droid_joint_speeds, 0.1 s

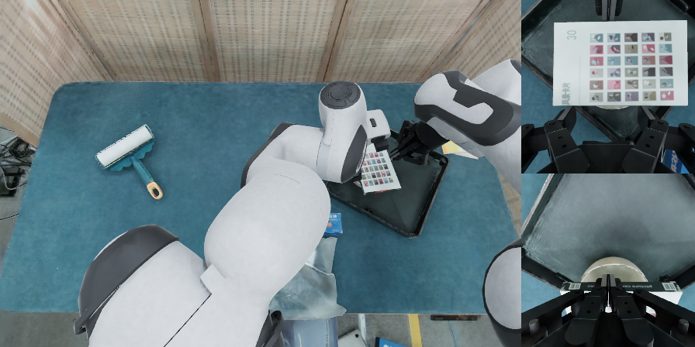R joints -21 30 5 -105 17 126 6, 600 -373 114, -5 30 -95, -98 -20 -2, 1. L joints -48 46 11 -86 -33 140 16, 577 -251 100, 3 -32 -95, -98 -20 3, 70. Camera 226 -19 863, 37 1 -93, 4 -100 1

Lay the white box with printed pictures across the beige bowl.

[-0.01, 0.06, -0.01, 0.03, 0.01, 0.02, -0.03, 1.00, 0.01, 0.08, -0.01, 0.08, -0.01, -0.02, 0.01, 0.18]
